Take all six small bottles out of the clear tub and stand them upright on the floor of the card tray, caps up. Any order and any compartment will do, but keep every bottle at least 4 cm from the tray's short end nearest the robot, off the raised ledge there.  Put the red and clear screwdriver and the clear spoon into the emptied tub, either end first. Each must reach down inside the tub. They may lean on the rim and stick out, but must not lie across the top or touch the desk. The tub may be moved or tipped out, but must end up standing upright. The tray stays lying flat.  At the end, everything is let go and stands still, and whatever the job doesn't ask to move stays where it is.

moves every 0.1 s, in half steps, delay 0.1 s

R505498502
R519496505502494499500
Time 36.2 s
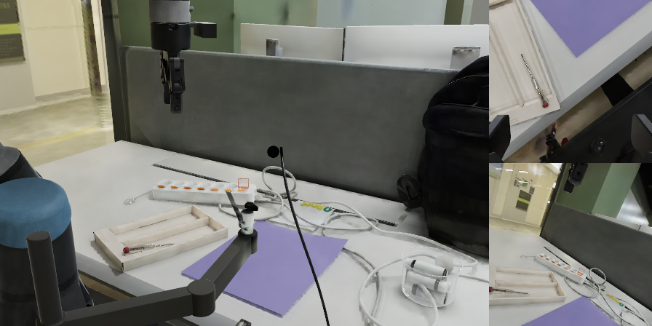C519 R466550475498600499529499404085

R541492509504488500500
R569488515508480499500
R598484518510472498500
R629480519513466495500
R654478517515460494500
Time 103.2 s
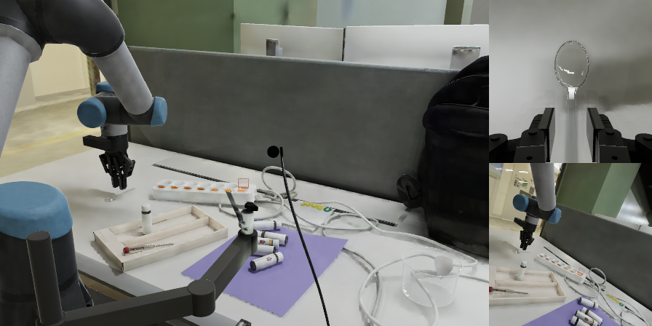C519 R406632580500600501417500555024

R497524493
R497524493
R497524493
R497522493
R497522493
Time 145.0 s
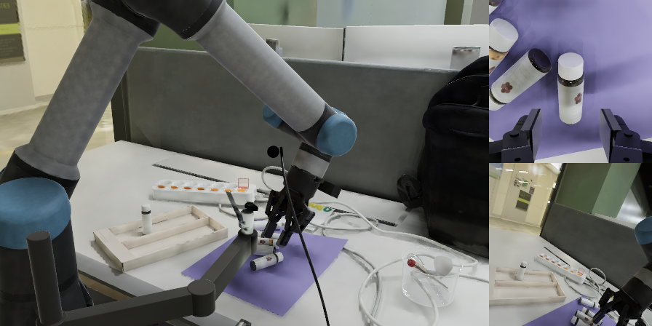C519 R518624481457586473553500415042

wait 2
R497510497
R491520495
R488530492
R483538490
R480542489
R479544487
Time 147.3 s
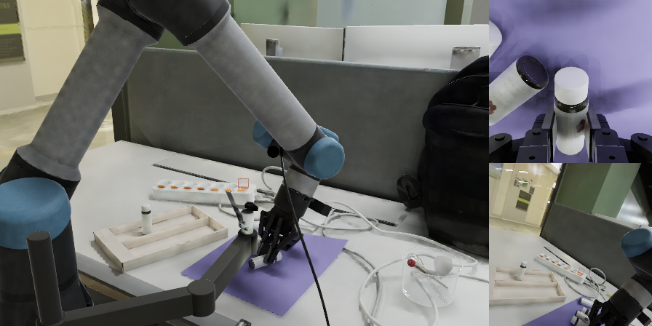C519 R513633478457586473554500416020

R504458500538470497490
R503458501547464498490
R503458501550460497490
R503458501553458498490
R503456501555458497490
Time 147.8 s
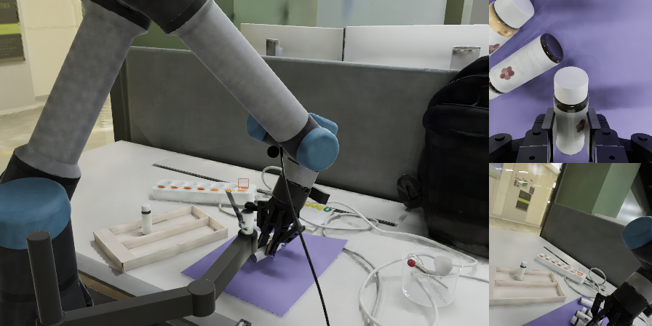C519 R513628478461591483566515426020

R503456501555458497490
R503456501555458497490
R503456501555458497490
R501456502554458495490
R501456502554458495490
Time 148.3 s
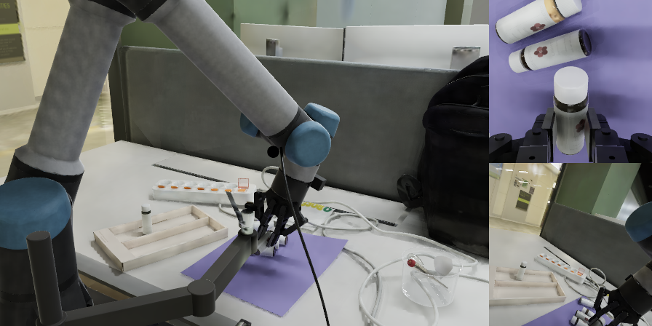C519 R513622479464593501580532449020

R501456502554458495490
R501456502555458497490
R503464501542468498490
R502474499529478497490
R502484499516488498490
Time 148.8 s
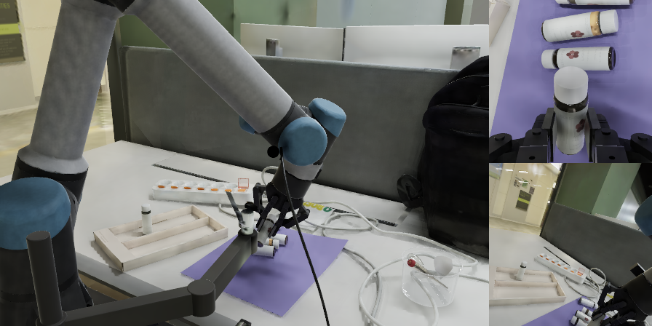C519 R513616479463591519589541479020

R499490498510494498490
R499492498
R499494498
R499496498
hold
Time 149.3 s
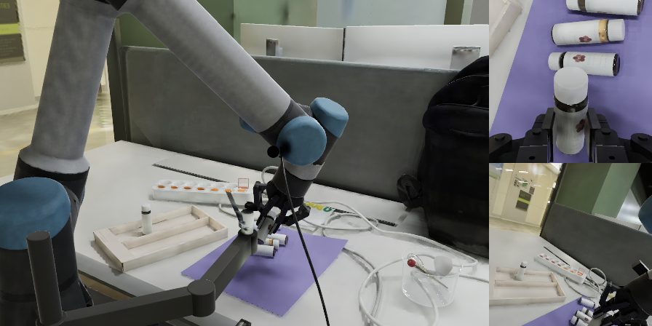C519 R513615479463590522590541483020

hold
hold
R496502506501498502490
R480508525509490501490
R457514552520476502490
R425524587536462503490
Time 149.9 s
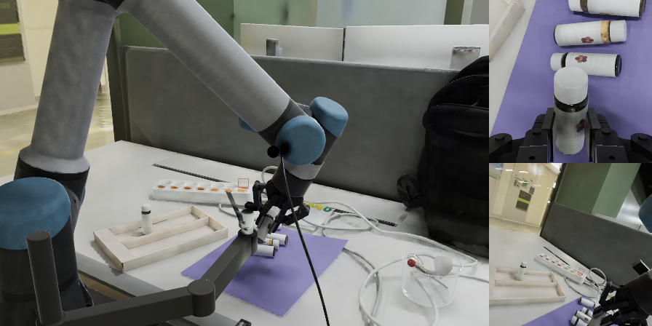C519 R512615480463590523590541485020

R394530617551448503490
R364534638564436504490
R338532653576430501490
R318528657584426500490
R306522653590426498490
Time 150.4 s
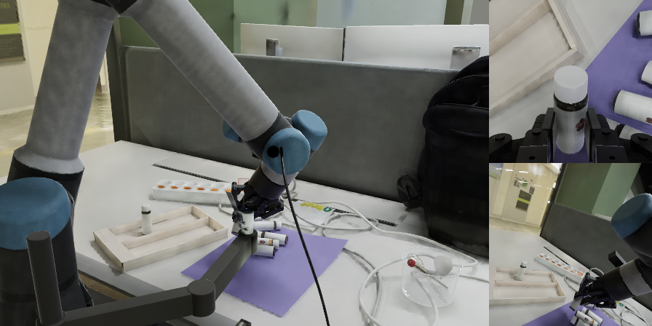C519 R497619497454581535589542520020

R300514645592430497490
R302506629591434495490
R314500611585442496490
R334496590576452495490
R362494569563462496490
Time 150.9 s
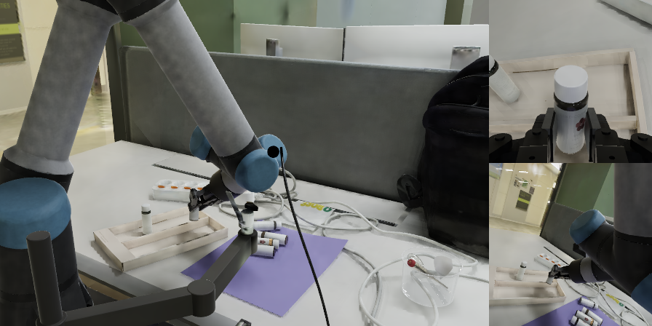C519 R468620518440562550574519565020

R397494549548474496490
R430498531532484498490
R457500517517490499490
R476504510509494501490
R486504503
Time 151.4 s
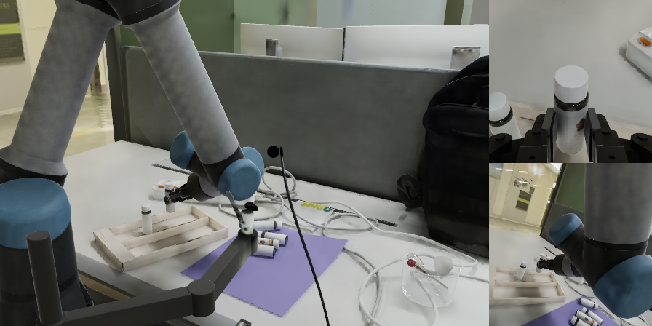C519 R454619525434551555564500577020

R492506501
R494506500
R494506500
R496504502
hold
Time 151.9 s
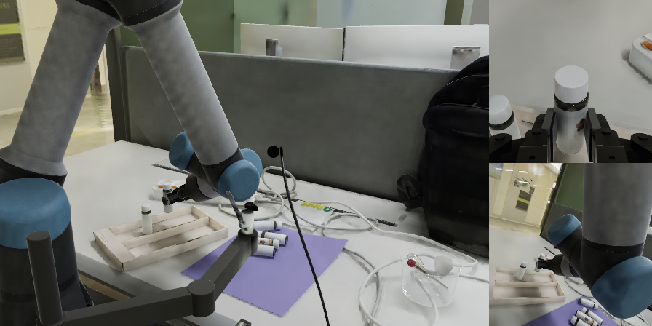C519 R453619525433550555564500577020

hold
hold
R504498500
R504498500
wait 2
R502510499
R502522499
R502534499
R502544499
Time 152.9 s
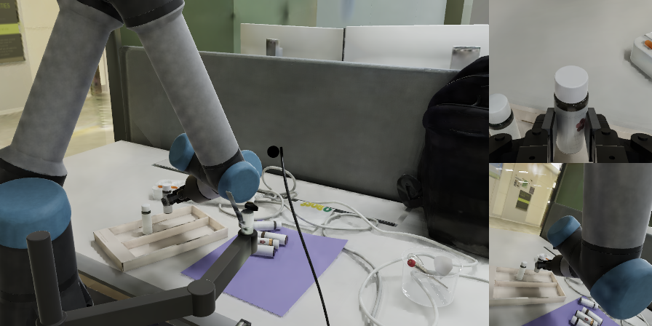C519 R453620525433550555563500577020

R499548498
R499546498
R499540498
R499534498
R499524498
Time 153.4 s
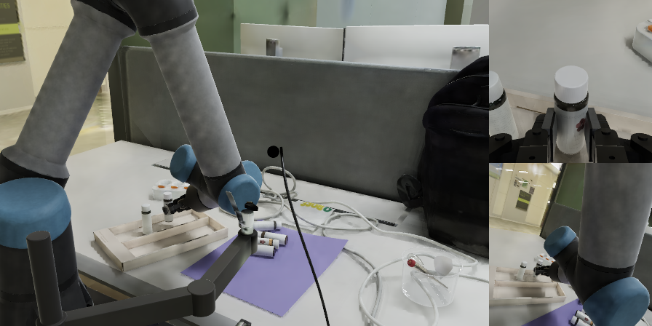C519 R453627526433550555563500577020

R499518498
R499512498500500500522
R499508498500500500522
R499506498500500500522
R499506498500500500522
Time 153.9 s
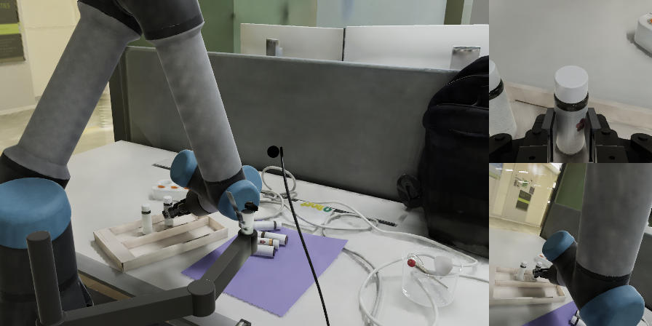C519 R453629526433550555563500577026

R506496493500500500515
R514488486
R518478482
R524470479
R523472482
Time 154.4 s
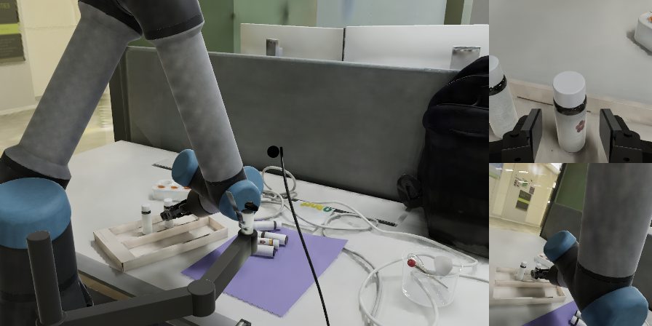C519 R454628524433550555563500577042

R522468485486510503500
R519466488474520506500
R517462489463530511500
R515460489455536512500
R514460488450538514500
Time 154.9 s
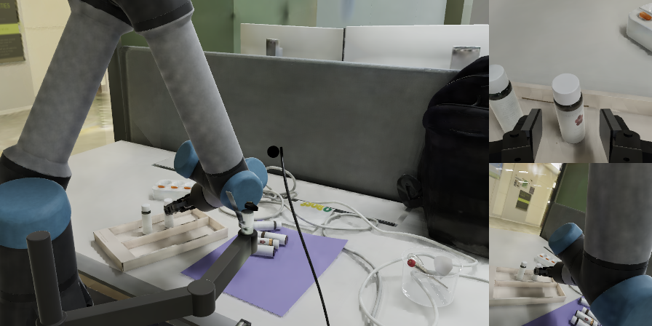C519 R457624522435553555568509573042

R514460488448540515500
R513460488448540515500
R511460489448542515500
R508468493460532512500
R504476494473522509500
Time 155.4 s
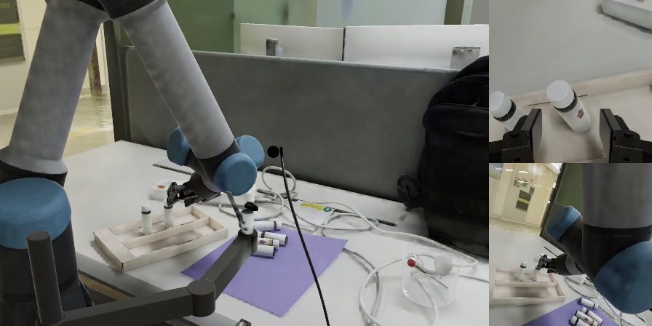C519 R460619520442562552580531552042

R501484497484512504500
R497490499492506501500
R497492499
R496494502
R498496501
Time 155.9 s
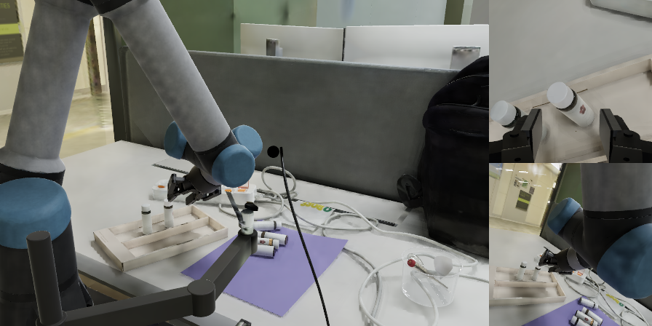C519 R460617520444566550582538542042

hold
hold
hold
R507502501497502503500
R516506502490506506500
R530508505480512510500
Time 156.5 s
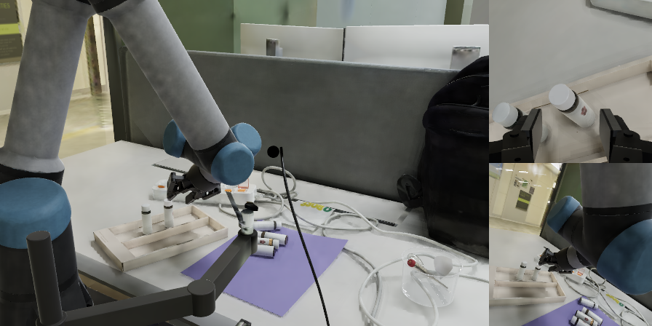C519 R460616520444566550582538542042

R544512508471518514500
R558516509462524518500
R569518511454530521500
R580522510447536524500
R589522511441542524500
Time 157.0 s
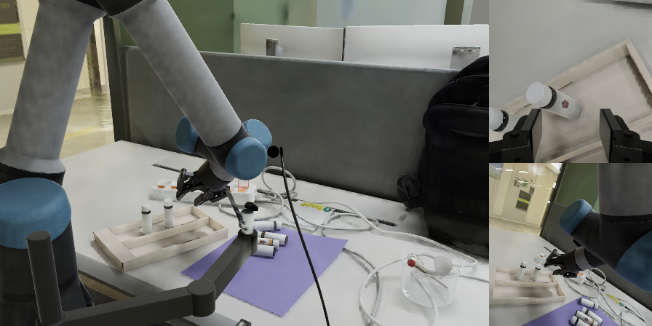C519 R467617521444569545583549527042

R598524512435546527500
R604524511431550526500
R609524512428554525500
R612522510425558522500
R613522508422560521500
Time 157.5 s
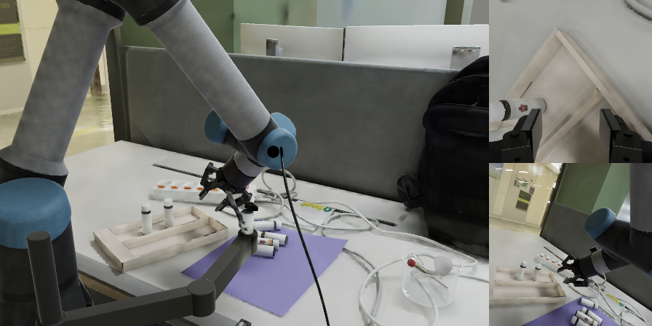C519 R481620522444575534577562489042

R615520507421564519500
R614518505420564516500
R614516503421566513500
R610514500422564510500
R606514500423564508500
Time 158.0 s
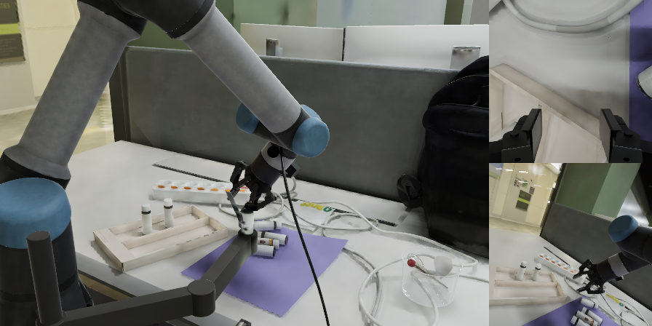C519 R498622523446582520560554441042

R601512498427562506500
R594510498430560503500
R587508497435556501500
R580508495441552498500
R572506496447548498500
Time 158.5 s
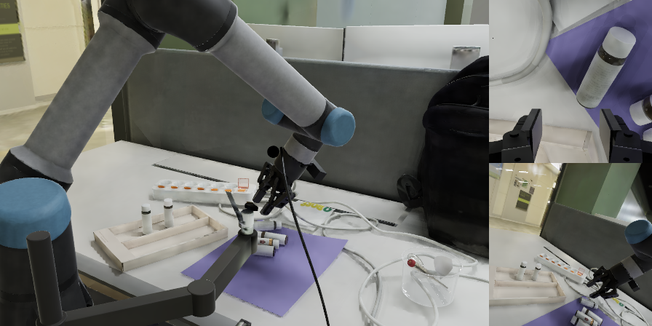C519 R514623523448586504533524409042

R563506496454542497500
R554506495462536496500
R542506496469528498500
R531506496478520498500
R519506499485514500500
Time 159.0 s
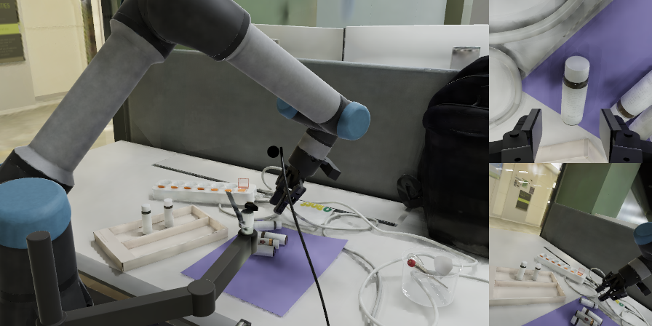C519 R522623523450587496515505401042

R513506499491508499500
R506506500496504500500
R504508498
R502508499
R502508499
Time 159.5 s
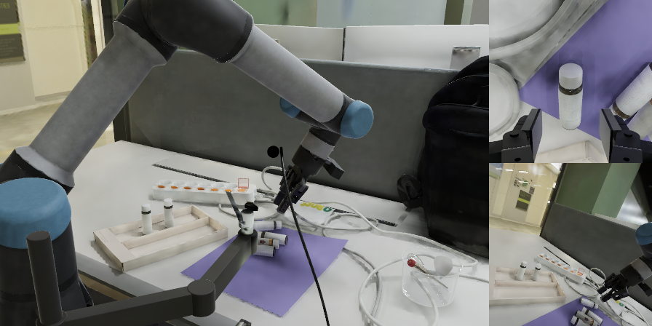C519 R523623523451587495511500401042

R502508499
R502506499
hold
hold
hold
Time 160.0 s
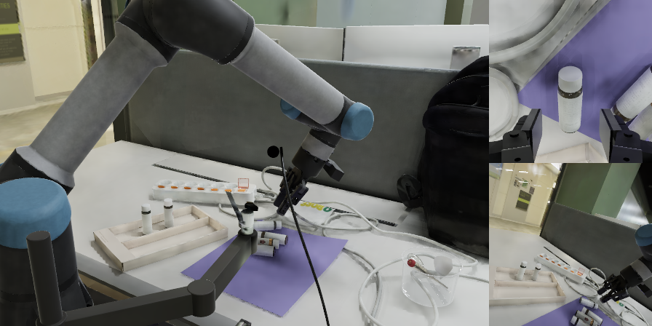C519 R523624523450587494511500401042

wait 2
R496508500
R488518498
R484530498
R478538498
R475544497
R471546499
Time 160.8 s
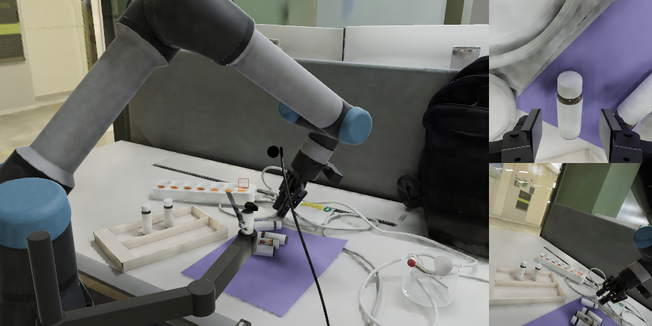C519 R523627522451587495511500401042

R471546499
R471542499
R474536500499502503494
R477530501499502503494
R481522501499502503460
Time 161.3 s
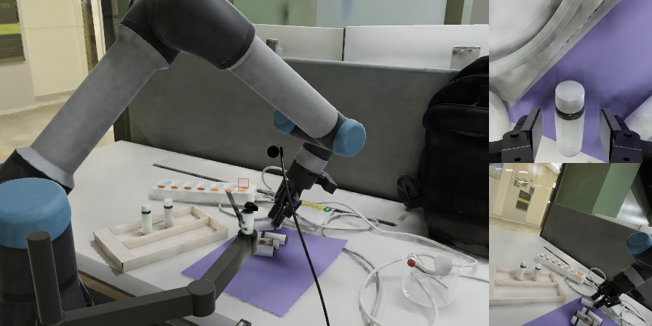C519 R520633522451587495511500401042

R486516502501500502460
R489510500501500502463
R491506499501500502464
R491504499500500500477
R491504499498500501479
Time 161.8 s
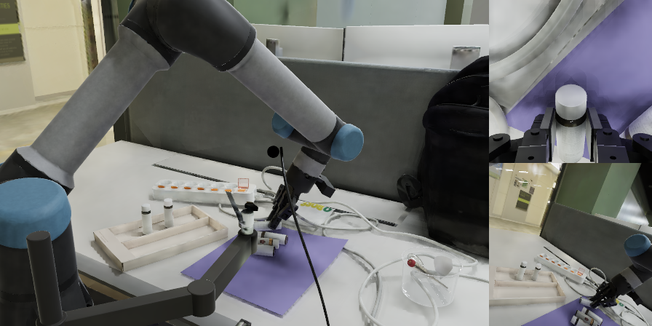C519 R519635522451587495510500401022

R491490499498500501479
R493478499498500501479
R494472500
R496464500511488495490
R499460503523478488490
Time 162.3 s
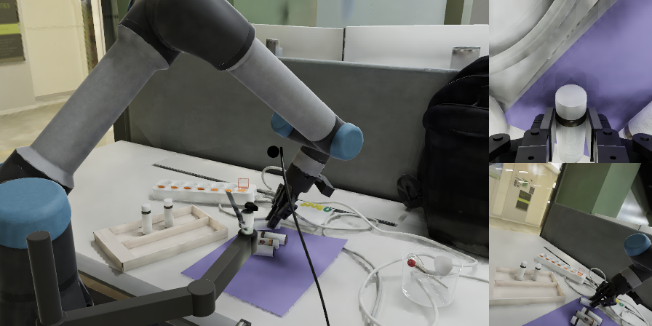C519 R518634522450587495510500401022

R499456503534468484490
R500454504541462479490
R501454502545458477490
R501452502547456477490
R503452501548456476490
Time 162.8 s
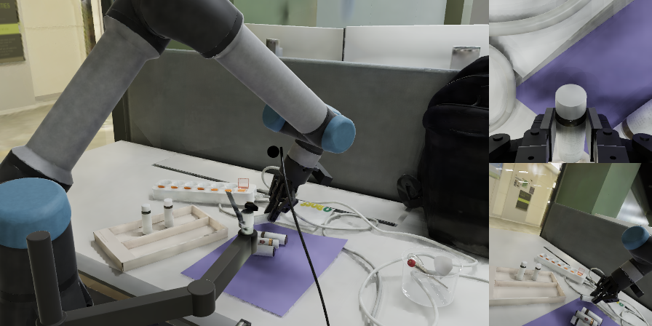C519 R518629522457590502526514405022

R503452501548456476490
R503452503548456474490
R503452503548456474490
R503452503548456474490
R503452501548456474490
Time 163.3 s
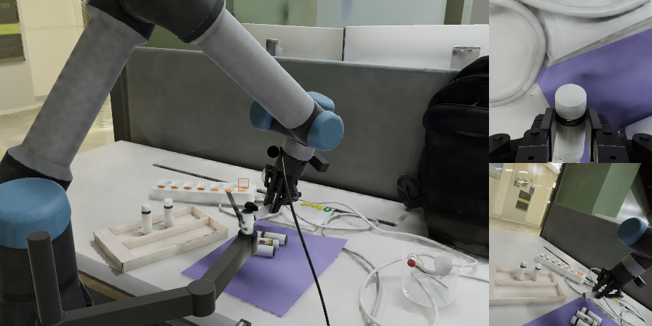C519 R518623523466593516550532419022

R503452501548456476490
R501452502548456476490
R501452502548456476490
R501452502548456474490
R501452502548456474490
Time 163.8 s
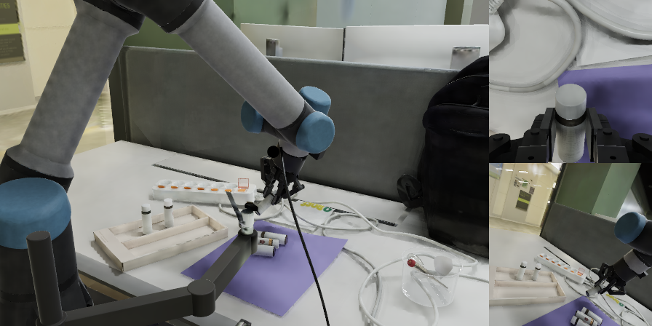C519 R518617523472591532570542442022

R501452502548456474490
R500462500537466480490
R502472499527476487490
R502480499516486491490
R502486499508494494490
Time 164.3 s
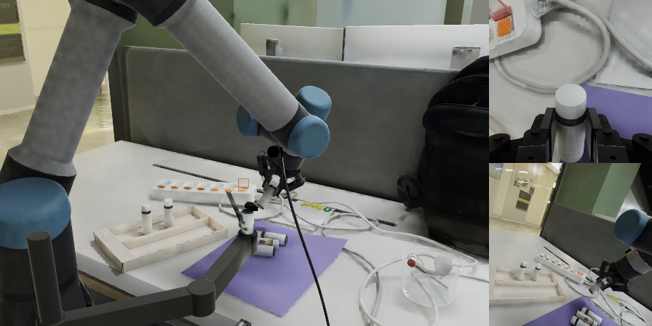C519 R518611524474585546584543468022

R502490499
R500492500
R500492500
R500494500
hold
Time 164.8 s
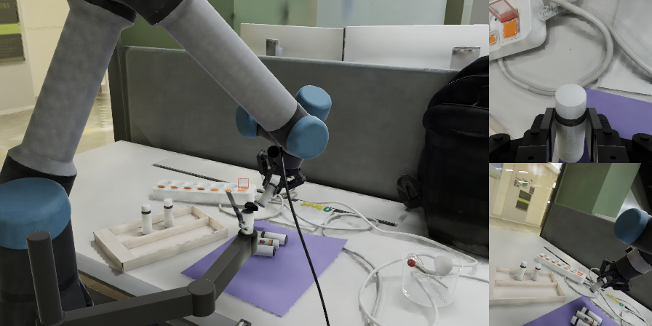C519 R518610524475584547585542470022

hold
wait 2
R494506502503498501490
R476514510508488499490
R449524523519476494490
R415534535534460488490
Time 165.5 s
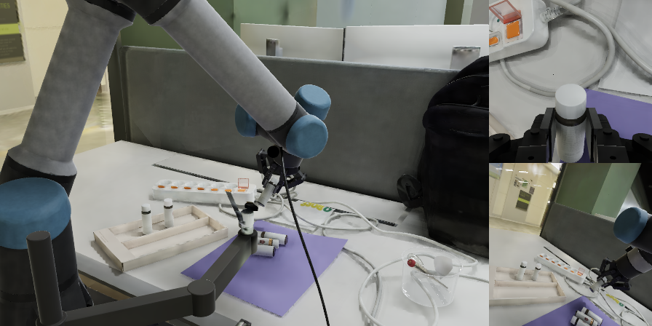C519 R518610524475584548586542471022

R379542547546448481490
R348544551559436476490
R324540550568430470490
R307532546573428466490
R301520536576430464490
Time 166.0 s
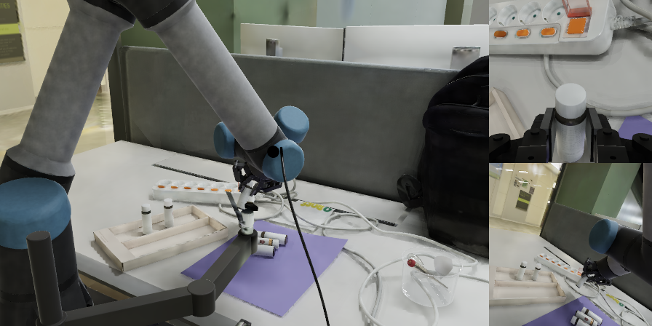C519 R500615530468573560593536505022

R303510526575436463490
R319500518570444465490
R346494509559454469490
R382492503545466477490
R420496500529478486490
